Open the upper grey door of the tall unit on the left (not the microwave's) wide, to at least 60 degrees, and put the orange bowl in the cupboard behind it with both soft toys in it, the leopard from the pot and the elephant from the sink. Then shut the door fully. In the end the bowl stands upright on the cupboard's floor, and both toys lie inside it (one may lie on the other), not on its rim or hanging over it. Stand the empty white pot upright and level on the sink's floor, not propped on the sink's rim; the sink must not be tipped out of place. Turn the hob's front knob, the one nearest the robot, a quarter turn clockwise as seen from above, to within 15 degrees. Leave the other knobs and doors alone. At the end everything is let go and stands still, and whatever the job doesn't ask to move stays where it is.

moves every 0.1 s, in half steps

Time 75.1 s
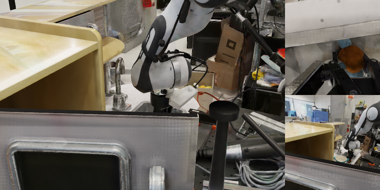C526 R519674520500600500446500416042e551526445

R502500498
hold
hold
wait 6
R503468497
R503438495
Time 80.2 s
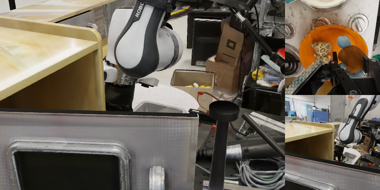C526 R483633445487598488587506451041e554478429

R490502479501486504490
R490502479501486504490
R491500486501490504490
R494500490501492504490
R495498495501494504490
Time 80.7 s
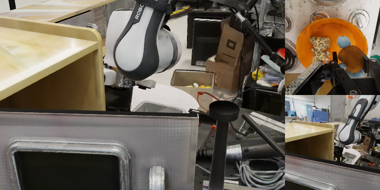C526 R483634442487598488589506455041e553478429

R497498497501494504490
R497498497501496504490
R497498497501496504490
R497498497
hold
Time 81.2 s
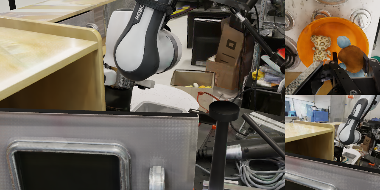C526 R482634442486598488590508457041e553478429

hold
hold
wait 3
R498522498
R495544493
R492568490
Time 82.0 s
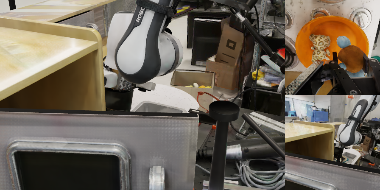C526 R482636441485598488590508457041e552480430

R488584491
R482584498
R477578503
R478554509
R481532512
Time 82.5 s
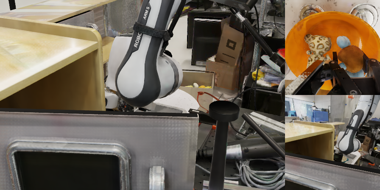C526 R482648438484598486590508456041e547489432

R485516513
R489506514
R491504514504498499514
R494504511504498499513
R497506505502498498513
